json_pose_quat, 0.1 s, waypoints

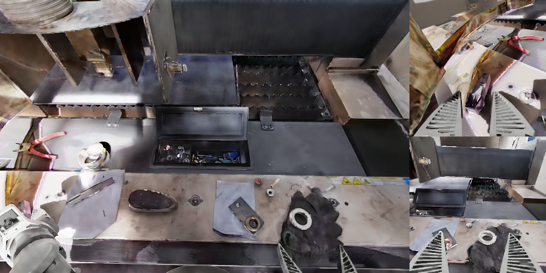R 334 -260 118, 92 0 -39, 0 -100 1, 119. L 402 486 30, 36 75 -56, 80 -56 -23, 59. Camera 279 -31 616, 59 1 -81, 2 -100 0
{"right": {"position": [0.334, -0.260, 0.118], "rotation": [0.004, 0.833, 0.002, 0.553], "gripper": 0.119}, "left": {"position": [0.402, 0.486, 0.030], "rotation": [0.302, -0.806, -0.361, -0.358], "gripper": 0.059}}

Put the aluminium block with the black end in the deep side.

{"left": {"position": [0.405, 0.487, 0.030], "rotation": [0.296, -0.809, -0.355, -0.363], "gripper": 0.060}}
